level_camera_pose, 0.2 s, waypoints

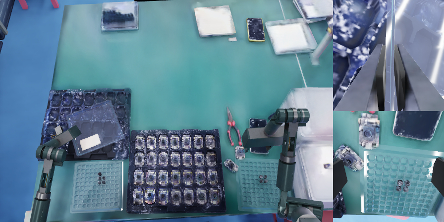R 347 1115 412, -1 100 -1, 100 1 7, 80. L -450 1189 510, 2 81 59, 87 -31 39, 6. Camera 1245, -2 89 46, 100 2 0
R587779353499600499600501507080 L387797378502581559587469539006

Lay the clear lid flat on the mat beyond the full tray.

L387794378503580559587469539000
